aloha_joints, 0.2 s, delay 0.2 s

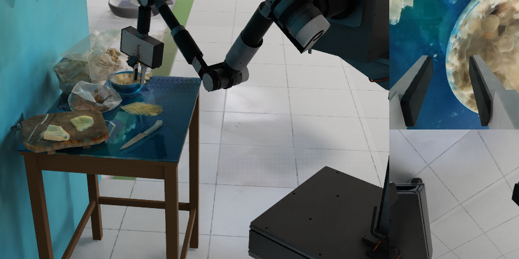R joints 119 -75 -85 -105 15 135 -1, 454 -411 32, -2 0 -100, -1 -100 0, 82. L joints -126 -100 102 -84 4 112 -105, 700 333 66, 17 0 -98, 98 3 17, 25. Torso joints 475. Base. Head 32 43. Camera -715 1651 895, 58 -66 -47, -75 -66 0
[-2.203, -1.750, 1.773, -1.464, 0.073, 1.949, -1.831, 0.30, 2.071, -1.304, -1.480, -1.826, 0.258, 2.360, -0.020, 1.00, 0.475, 0.000, 0.000, 0.000, 0.550, 0.750]

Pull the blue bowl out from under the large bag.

[-2.194, -1.745, 1.778, -1.447, 0.067, 1.927, -1.832, 0.00, 2.071, -1.304, -1.480, -1.826, 0.258, 2.360, -0.020, 1.00, 0.475, 0.000, 0.000, 0.001, 0.549, 0.750]
